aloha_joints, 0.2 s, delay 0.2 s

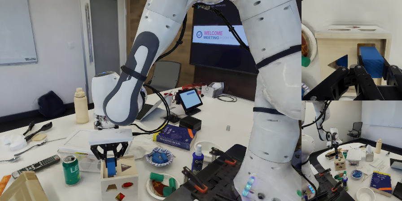R joints 31 26 1 -134 -4 158 65, 423 273 179, -4 -1 -100, 50 86 -3, 30. Camera -98 571 648, 68 -65 -34, -68 -73 3
[0.534, 0.448, 0.026, -2.335, -0.061, 2.750, 1.134, 0.34]

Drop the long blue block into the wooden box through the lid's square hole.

[0.540, 0.445, 0.020, -2.362, -0.071, 2.793, 1.141, 0.00]
